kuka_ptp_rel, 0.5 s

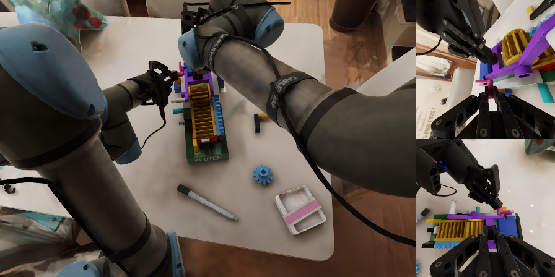R joints -49 -129 -68 -63 112 -63, 616 184 154, -12 41 -90, 97 26 -1, 15. L joints -62 -117 -134 30 46 100, 618 265 125, 79 -38 -48, -56 -14 -82, 16. Camera 84 12 758, 45 15 -88, 16 -98 -8

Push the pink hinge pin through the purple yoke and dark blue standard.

R: GRIP(0.0)
L: PTP_REL {A1 -0.47, A2 0.36, A3 0.22, A4 -0.96, A5 0.49, A6 -0.26}
L: GRIP(0.3)
